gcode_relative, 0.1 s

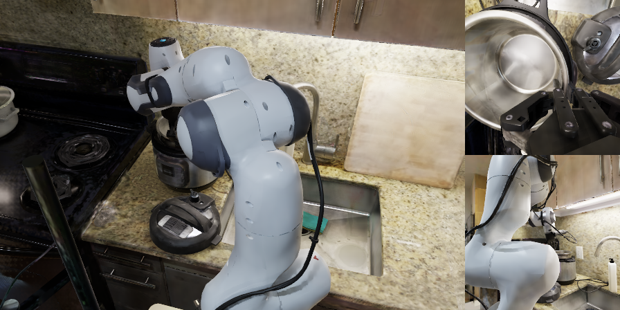R 493 360 381, 15 1 -99, -98 -10 -15, 10. Camera -416 -33 1098, 76 18 -62, 23 -97 0

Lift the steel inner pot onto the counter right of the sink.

G91 G1 X0.7 Y0.0 Z2.2 A0.1 B-1.0 C0.1 S0.3
